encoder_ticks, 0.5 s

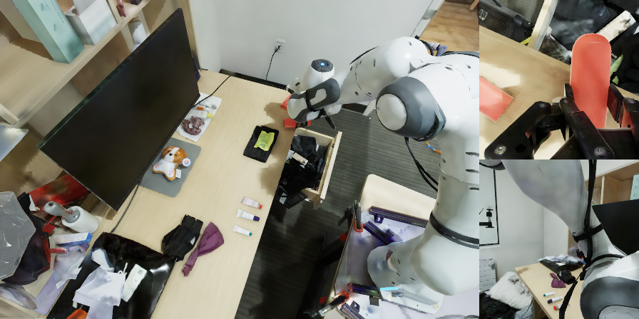R joints -35 36 -6 -113 7 157 -75, 475 -429 35, 8 -11 -99, -49 86 -13, 38. Camera 365 322 921, 24 -45 -86, -88 -47 0
1650,2460,1976,759,2124,3836,1200,38

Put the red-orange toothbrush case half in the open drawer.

1502,2404,2068,563,1928,4057,729,1
